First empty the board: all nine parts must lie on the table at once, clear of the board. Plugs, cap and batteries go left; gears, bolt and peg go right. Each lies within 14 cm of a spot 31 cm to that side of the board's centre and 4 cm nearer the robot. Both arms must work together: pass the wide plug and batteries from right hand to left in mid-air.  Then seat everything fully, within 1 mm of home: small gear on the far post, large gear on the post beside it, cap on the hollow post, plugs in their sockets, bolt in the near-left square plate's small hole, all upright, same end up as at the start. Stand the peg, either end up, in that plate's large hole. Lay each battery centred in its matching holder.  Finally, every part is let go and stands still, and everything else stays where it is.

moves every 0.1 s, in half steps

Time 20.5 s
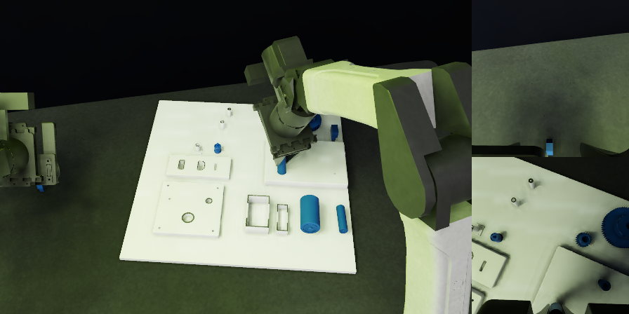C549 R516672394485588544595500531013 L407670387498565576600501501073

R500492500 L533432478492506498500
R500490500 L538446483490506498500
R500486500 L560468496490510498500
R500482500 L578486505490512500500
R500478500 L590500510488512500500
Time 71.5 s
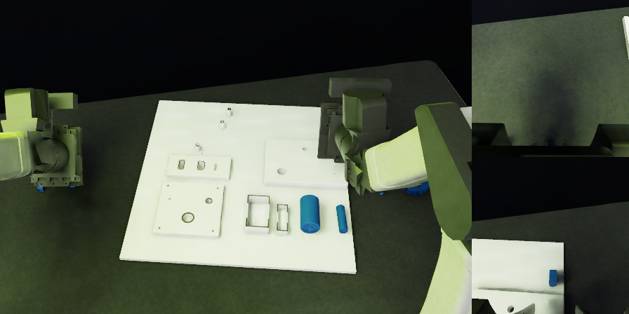C549 R544670405504546589600500495050 L420679389499576565600500501031

R500504498
hold
hold
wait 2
R498500512500498500482
R497502524500498500482
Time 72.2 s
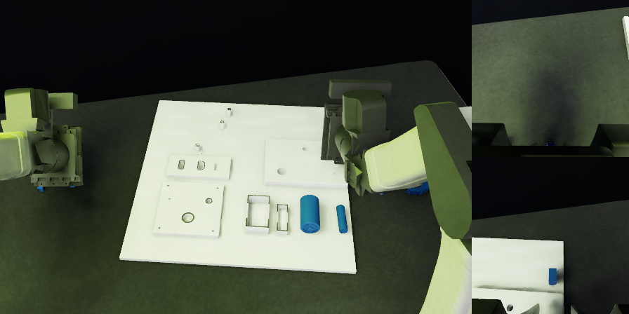C549 R544671405504547588600500495031 L420679389499576565600500501031

R496500540502498500493
R496490552504498501508
R497478548506496501500
R500482543506496501500
R502492533
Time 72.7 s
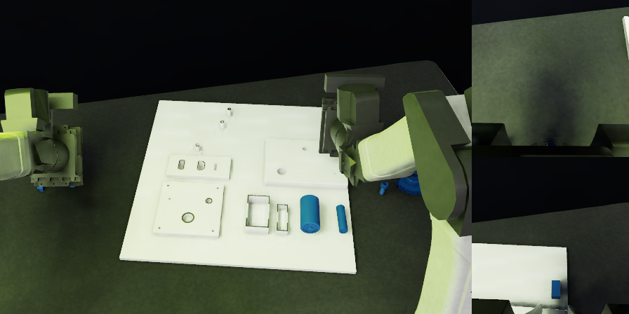C549 R543673411504547588600500496032 L420679389499576565600500501031

R500500531
R501496525
R501492525
R502496521
R504498521
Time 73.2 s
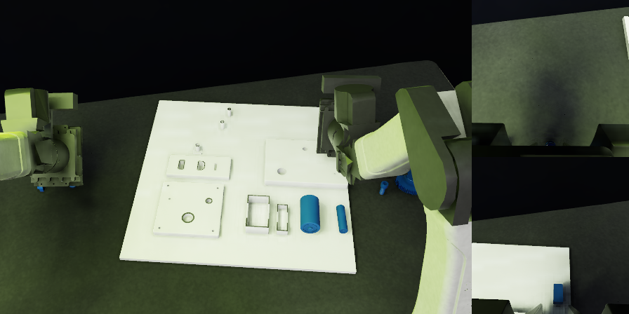C549 R543675413503547588600500496032 L420679389499576565600500501031

R504500519
R503502515
R504500513
R504498511
R504498509
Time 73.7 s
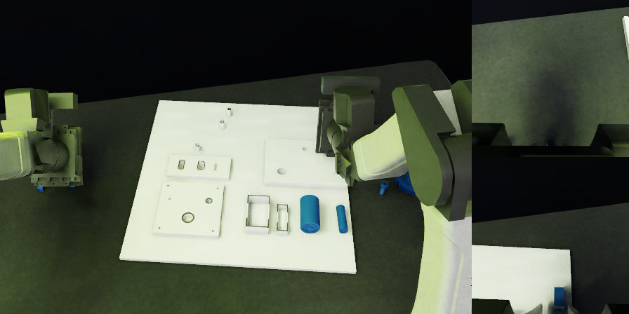C549 R542676414503546589600501496032 L420679389499576565600500501031

R504498509
R504498509
R505498507
R505496505
R504496503
hold
